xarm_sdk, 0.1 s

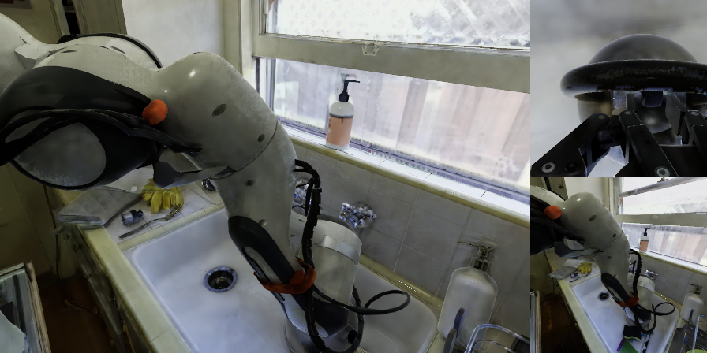R 608 -248 -14, 49 -3 -87, -12 -99 -4, 34. Camera 174 -527 575, 59 67 -46, 76 -65 2
arm.set_servo_cartesian([608.2, -248.4, -14.2, -177.7, -29.2, -8.2])
arm.set_gripper_position(326)

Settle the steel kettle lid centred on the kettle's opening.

arm.set_servo_cartesian([612.6, -250.7, -6.6, -178.3, -30.0, -7.9])
arm.set_gripper_position(333)
